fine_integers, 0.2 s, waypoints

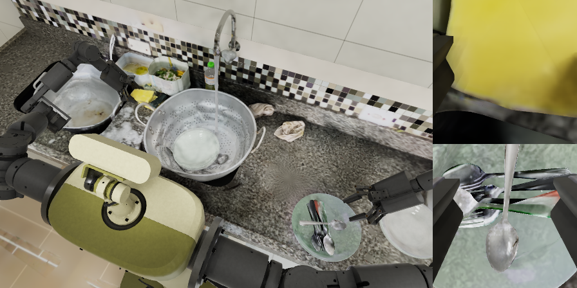R 334 -535 197, -26 49 -83, 88 47 0, 48. L 599 459 43, 26 -31 -91, -96 -21 -20, 59. Camera -111 -251 1088, 49 20 -85, 38 -92 0
33405,-53486,19681,-13461,-22405,-4075,4771,59908,45895,4332,23048,-19215,6269,5891

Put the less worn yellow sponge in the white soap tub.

33341,-53527,19397,-13452,-22412,-4067,5022,59910,45912,4320,23064,-19195,6271,5214
